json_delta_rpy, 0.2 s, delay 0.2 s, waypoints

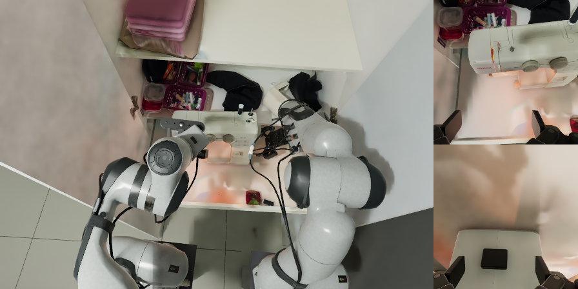R 531 -123 66, -5 66 -75, -99 -10 -2, 90. L 345 156 378, 45 2 -89, -1 -100 -3, 90. Camera 7 35 1168, 42 2 -91, 9 -100 2

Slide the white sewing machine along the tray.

{"right": {"position": {"x": 8.3, "y": 6.0, "z": 3.9}, "rotation": {"roll": 2.4, "pitch": 1.2, "yaw": -1.4}}}
